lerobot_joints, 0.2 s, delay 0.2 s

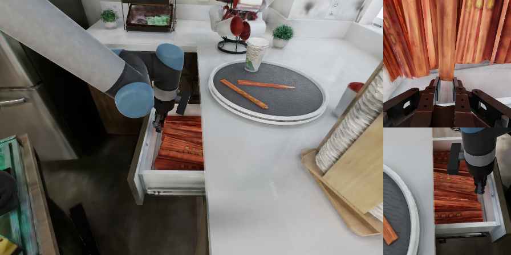R joints -202 -66 115 -129 -83 27, 514 -33 -75, -11 17 -98, -76 -65 -3, 19. Camera 277 -500 407, 47 56 -69, 78 -62 3
{"j1.pos": -202.1, "j2.pos": -66.0, "j3.pos": 115.0, "j4.pos": -129.3, "j5.pos": -83.2, "j6.pos": 26.9, "grip.pos": 22}

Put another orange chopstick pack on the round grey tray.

{"j1.pos": -202.4, "j2.pos": -66.0, "j3.pos": 114.5, "j4.pos": -128.8, "j5.pos": -83.0, "j6.pos": 26.6, "grip.pos": 0}
